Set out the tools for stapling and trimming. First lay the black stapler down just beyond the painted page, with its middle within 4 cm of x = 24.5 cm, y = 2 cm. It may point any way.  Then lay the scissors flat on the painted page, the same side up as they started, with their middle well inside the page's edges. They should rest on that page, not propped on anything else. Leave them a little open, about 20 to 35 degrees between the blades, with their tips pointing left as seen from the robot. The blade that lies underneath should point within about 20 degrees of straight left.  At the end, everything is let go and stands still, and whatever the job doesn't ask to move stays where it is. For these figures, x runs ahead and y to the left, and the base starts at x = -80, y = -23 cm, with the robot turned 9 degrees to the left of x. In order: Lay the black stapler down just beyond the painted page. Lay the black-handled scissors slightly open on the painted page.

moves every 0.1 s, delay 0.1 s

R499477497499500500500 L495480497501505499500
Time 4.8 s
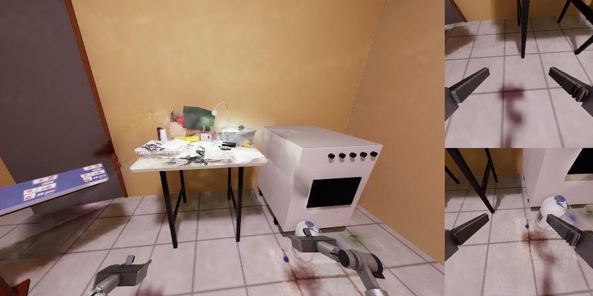C521 R594678387499565576600500502092e599639259 L392694365496567574600502504093e391642236 E500521

R499452495497500499500 L487463490501509499500
R499442496497500500500 L483457489501510500500
R500443495498499500500 L484458488501510499500
R500444495498499499500 L485457489501511499493
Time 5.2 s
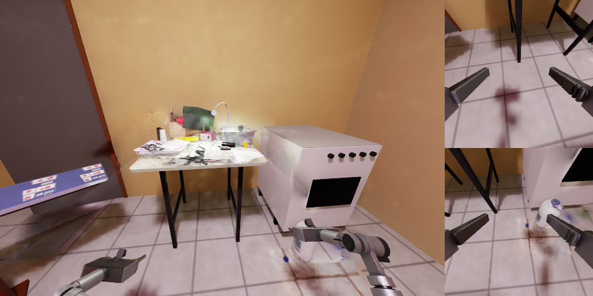C521 R592660384498569573600500502092e599637266 L389677363506565576600500491093e374637234 E500521

R500444495497500499500 L484457489501511499493
R499443495497500499500 L484457490501510499500
R499442495498500499500 L484456490501510499500
R500443495498500500500 L484456490502511499494
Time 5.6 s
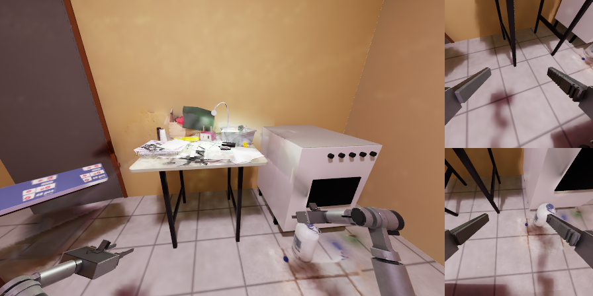C521 R591637382498572569600500502092e599630281 L383658358520563575597498475088e351624233 E500521

R500443495497500500500 L484456490502511499494
R499443495497499499500 L485456490501510499500
R499442495498499499500 L485455491501510499500
R500443494498500500500 L485455491501510499493
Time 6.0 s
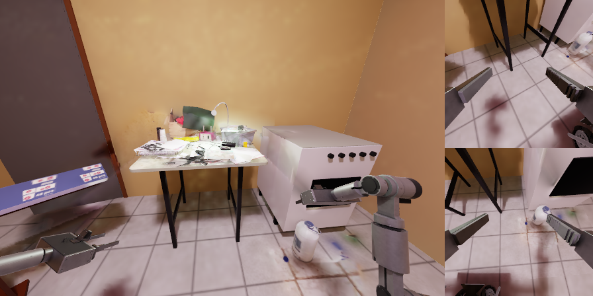C521 R590610379498576565600501502092e599613300 L377635354535560572590498457083e333603231 E500521

R500443494497500500500 L485455491501510499494
R499443495497500499500 L486454491502510498500
R499444495500500499500 L486452492502510497500
R500466497499499499500 L491472496501505498500
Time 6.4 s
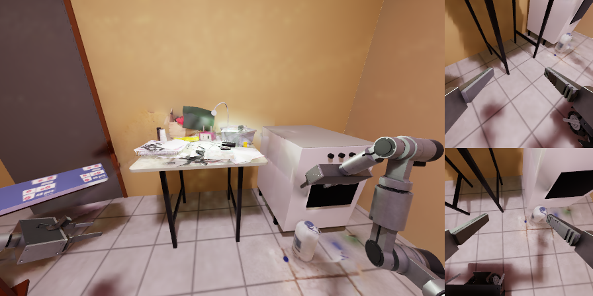C521 R591588377499578563600499502092e595596312 L371618349547558566582498443078e330595231 E500521

R496471495502500501500e469474502 L491469496501505499494
R500476497500500500500e481475501 L492480496500504499494
R499488499496500500500 L496490501
R500476497501500500500 L493479496501504499500
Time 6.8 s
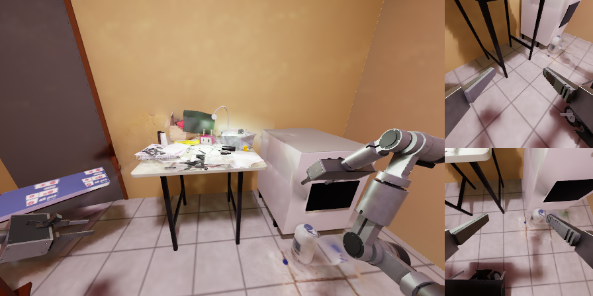C521 R590588375498579561600500502092e585593314 L370617348551557565579498439074e330596232 E500521

R501476497500500500500 L492479497501504500500
R502487500496500499500 L496489501
R501476498501500499500 L492479496501504499500
R500476497500499500500 L492479496501504499500
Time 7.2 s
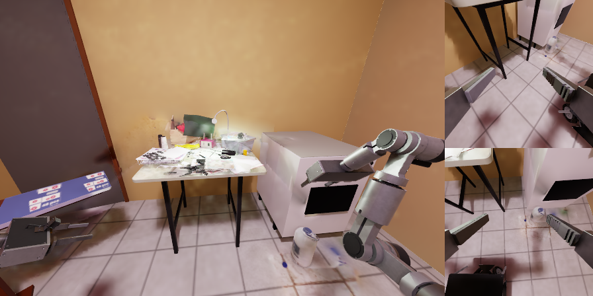C521 R590589375499580560600501502092e585593314 L368620347555556562575498434074e331598232 E500521

R501486499496499500500 L496489500
R501476497502500499500 L492479497500504499500
R501476497501500499500 L492479497500504499500
R501487500496500500500 L496490500
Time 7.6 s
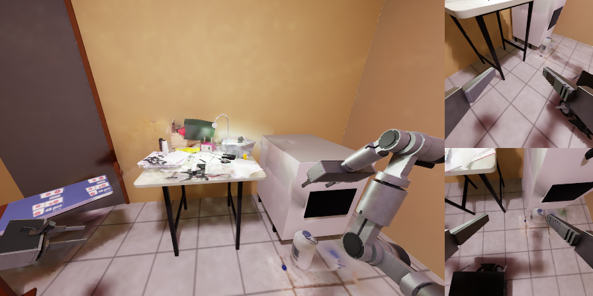C521 R589589373498580559600501502092e585594314 L366621346559555559571498430074e331598234 E500521

R500476498501500500500 L492479496501504499494
R501476497500500499500 L492479497501503499494
R501487499496500499500 L496489501
R501476497501499500500 L492479496500504499500
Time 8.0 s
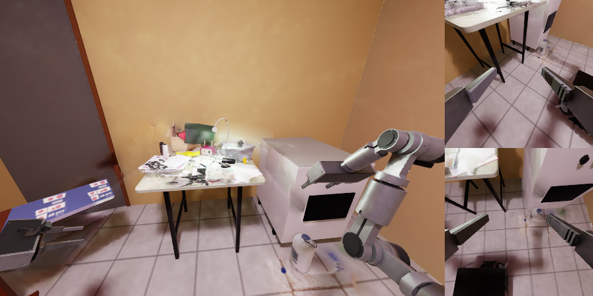C521 R589591373498582557600501502092e585593314 L364623345562553557568499427069e331599235 E500521

R501476497500499500500 L492479496501504499500
R501487500496500499500 L496489500
R500476498502500499500 L493480496500504499500
R501476497501500500500 L492480497500504500500
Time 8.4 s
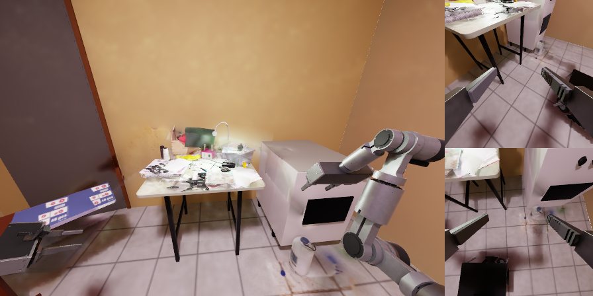C521 R589592372498583555600501502092e585593313 L362625343566553553564498423069e332600237 E500521

R501487499496500500500 L496490501
R500476497501500499500 L492479496501504499500
R501476497500500499500 L492479496501503499500
R502487500496499500500 L496489501
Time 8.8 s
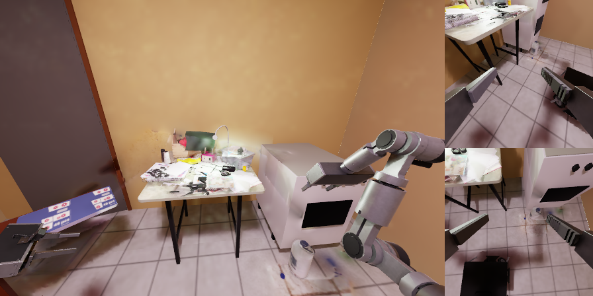C521 R588592371498584555600501501092e584594313 L360626342569552550559499419069e331599239 E500521

R501476498501499500500 L492479496500504499494
R500476497500500499500e495477500 L492480496501504499494
R501487499496500499500 L496489501
R500477497501500500500 L493479496500504499500
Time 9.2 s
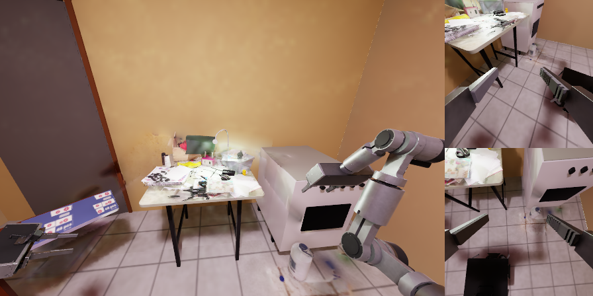C521 R588594370499585552600501501092e584593313 L359628341572551548555500417065e331598242 E500521

R501476498501500500500 L492480496500504499500
R501486500497500499500 L496489500
R501495500
R502498500 L498500500
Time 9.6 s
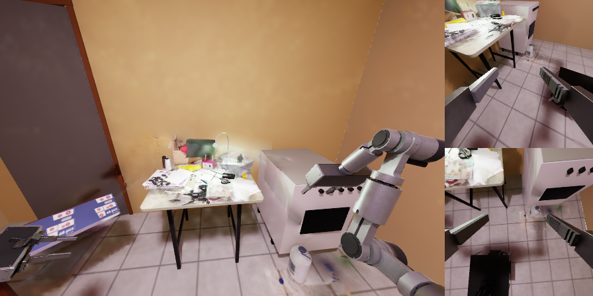C521 R588595369499587550600501501092e583594313 L357630340574550544551500414064e331599244 E500521

L497501501
L497501501
hold
hold
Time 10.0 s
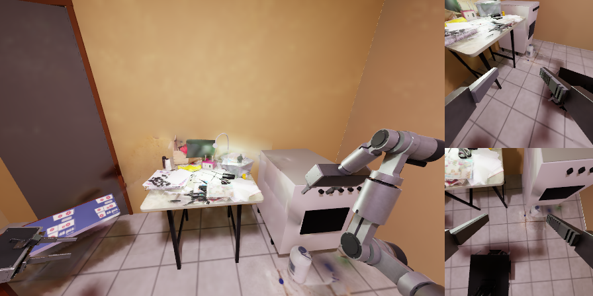C521 R588595369499586550600501501092e583593314 L357631340574550545552500414064e331598245 E500521

hold
B505501495
B509503489
B514504484
B516505482
B517506480
B517506480
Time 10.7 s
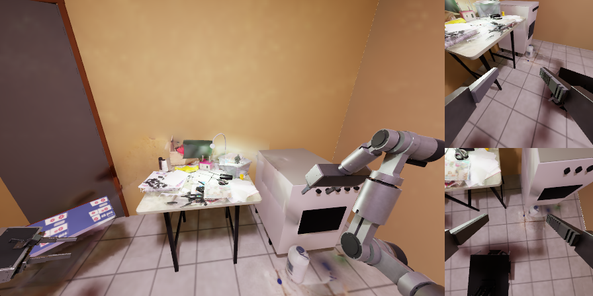C521 R588595369499586550600501501092e583594313 L357631340574550545552500415064e331598244 E500521

B517506480
B517506480
B517506480
B517506480
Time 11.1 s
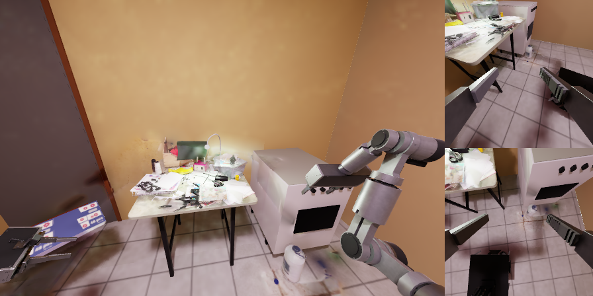C521 R588595369499586550600501501092e583594313 L357631340574550545552500415064e331598244 E500521

B517506480
B517506480
B517506480
B517506480
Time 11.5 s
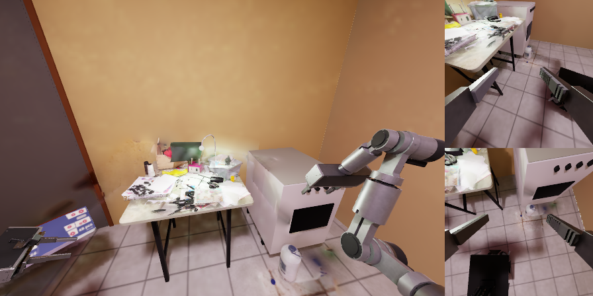C521 R588595369499586550600501501092e583594313 L357631340574550545552500415064e331598244 E500521

B517505480
B516505480
B516505480
B516506480
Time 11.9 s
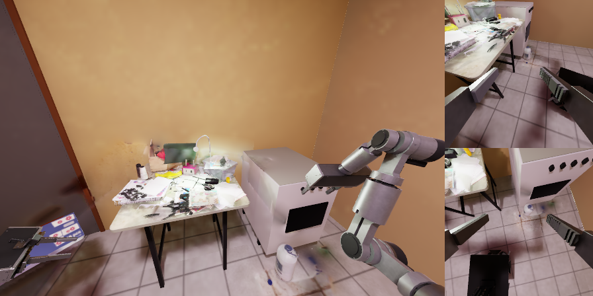C521 R588595369499586550600501501092e583594313 L357631340574550545552500415064e331598244 E500521

B517506480
B517506481
B517506481
B517506480
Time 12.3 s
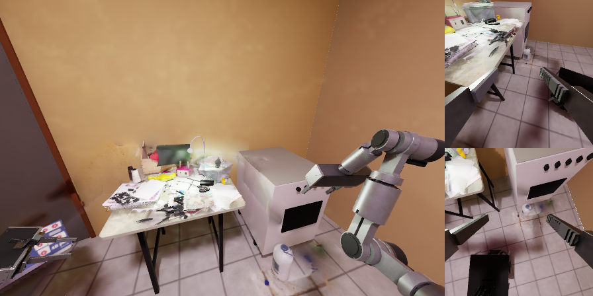C521 R588595369499586550600501501092e583594313 L357631340574550545552500415064e331598244 E500521

B517506480
B517506480
B517506480
B516506480
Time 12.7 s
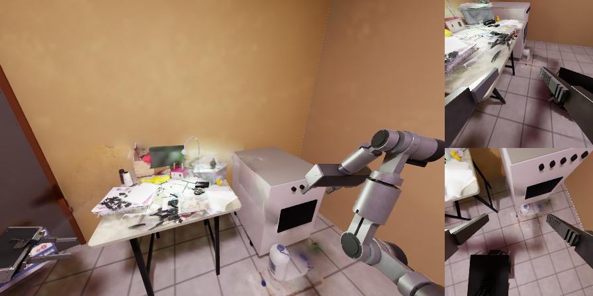C521 R588595369499586550600501501092e583594313 L357631340574550545552500415064e331598244 E500521

B516506480
B516506480
B517506480
B517506480
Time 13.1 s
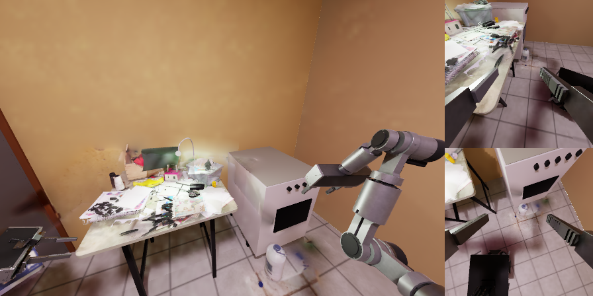C521 R588595369499586550600501501092e583594313 L357631340574550545552500415064e331598244 E500521

B517506480
B517506480
B516506481
B516506481
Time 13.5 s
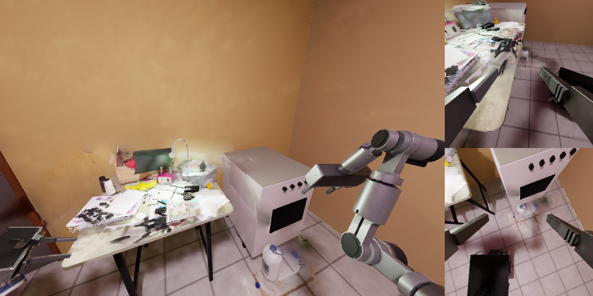C521 R588595369499586550600501501092e583594313 L357631340574550545552500415064e331598244 E500521

B516506480
B517506480
B517506480
B517506480
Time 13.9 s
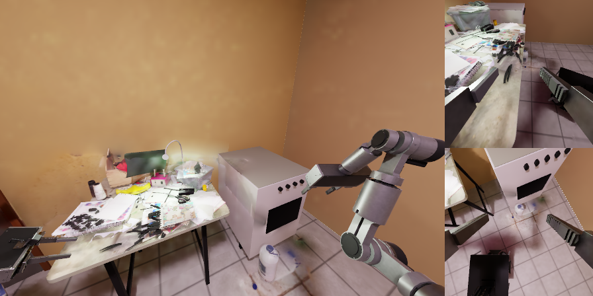C521 R588595369499586550600501501092e583594313 L357631340574550545552500415064e331598244 E500521

B517506480
B517505480
B517505480
B517505480
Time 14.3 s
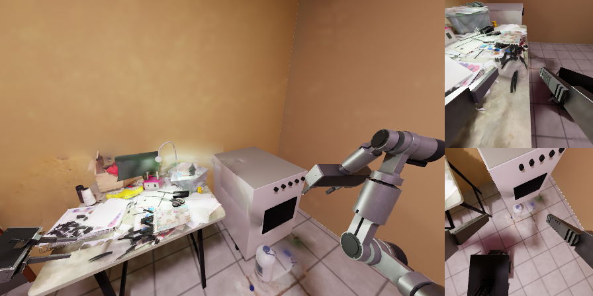C521 R588595369499586550600501501092e583594313 L357631340574550545552500415064e331598244 E500521

B517505480
B517505480
B517505480
B517505481
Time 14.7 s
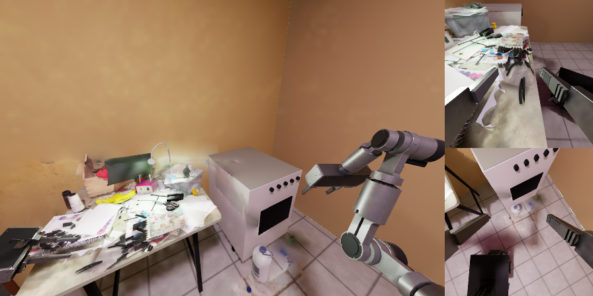C521 R588595369499586550600501501092e583594313 L357631340574550545552500415064e331598244 E500521

B517505480
B517505480
B517505480
B517505480
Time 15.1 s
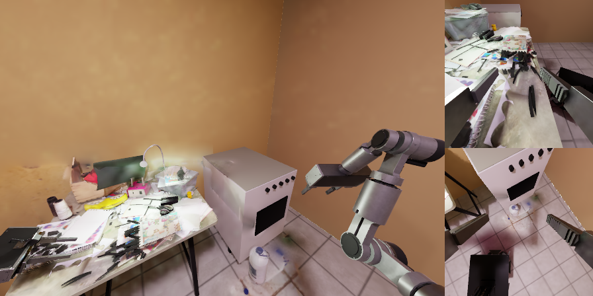C521 R588595369499586550600501501092e583594313 L357631340574550545552500415064e331598244 E500521

B517505480
B517505480
B517505480
B517505480
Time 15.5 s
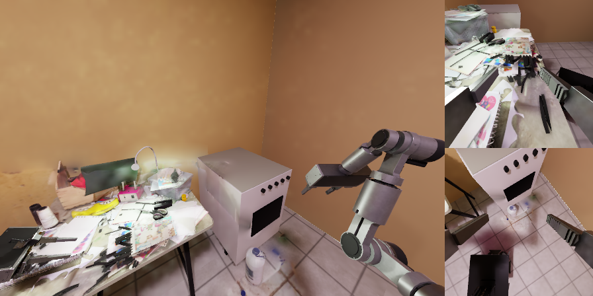C521 R588595369499586550600501501092e583594313 L357631340574550545552500415064e331598244 E500521

B517505481
B517505481
B517505480
B517505480
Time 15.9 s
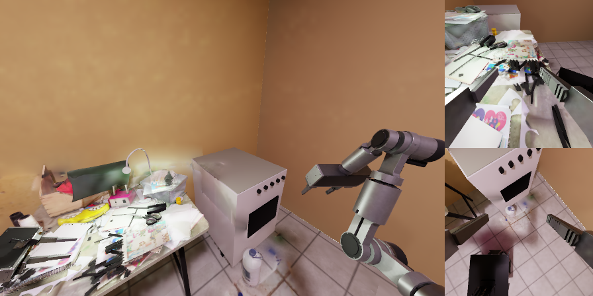C521 R588595369499586550600501501092e583594313 L357631340574550545552500415064e331598244 E500521

B517505480
B517505480
B517505480
B517505481
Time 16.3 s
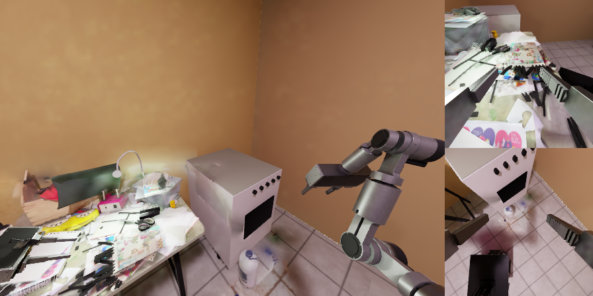C521 R588595369499586550600501501092e583594313 L357631340574550545552500415064e331598244 E500521

B517505480
B517505480
B517505480
B517505480
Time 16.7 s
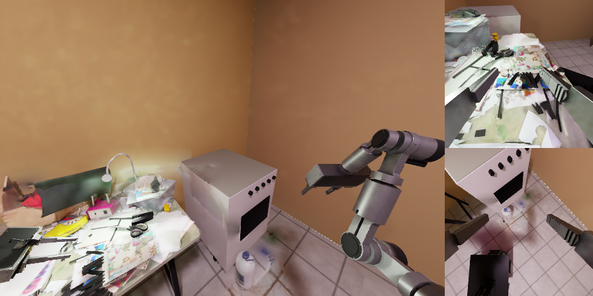C521 R588595369499586550600501501092e583594313 L357631340574550545552500415064e331598244 E500521

B517505480
B517505480
B517505480
B517505480
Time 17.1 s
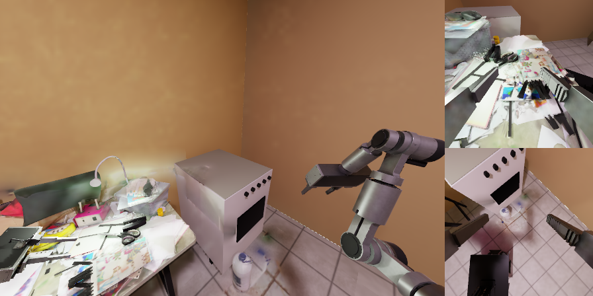C521 R588595369499586550600501501092e583594313 L357631340574550545552500415064e331598244 E500521

B517505480
B517505480
B517505480
B517505481
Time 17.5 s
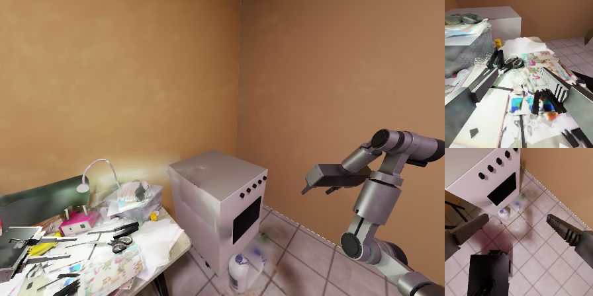C521 R588595369499586550600501501092e583594313 L357631340574550545552500415064e331598244 E500521

B517505480
B517505480
B517505480
B512504486
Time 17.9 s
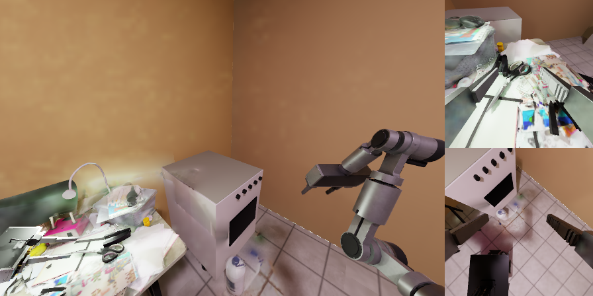C521 R588595369499586550600501501092e583594313 L357631340574550545552500415064e331598243 E500521

B508503492
hold
hold
hold
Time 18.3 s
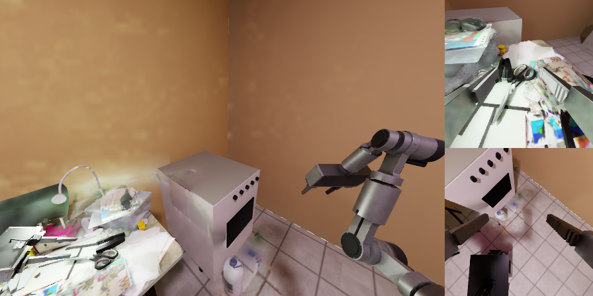C521 R588595369499586550600501501092e583594313 L357631340574550545552500415064e331598244 E502523

hold
hold
E710606
E710606
E668563
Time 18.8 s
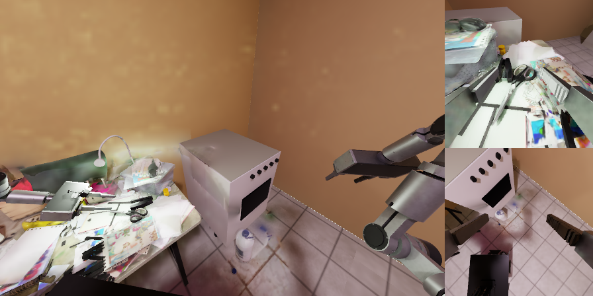C534 R620592338512586549597501474092e601590285 L389628371583550523527500404064e339595285 E513531

E598516
E529501
hold
hold
